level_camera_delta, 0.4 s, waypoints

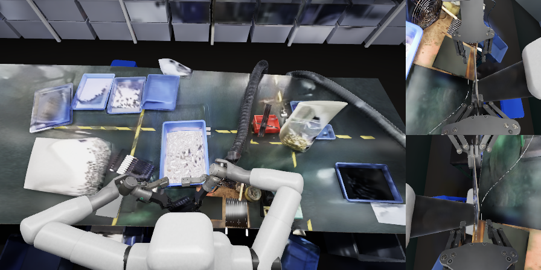R -45 1064 139, -49 69 -52, -15 53 84, 39. L -150 1036 139, 78 58 -23, 15 -53 -83, 2. Camera 1234, 0 88 47, 100 0 0

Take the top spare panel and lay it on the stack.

R500500500500500500461 L500500500500500500498
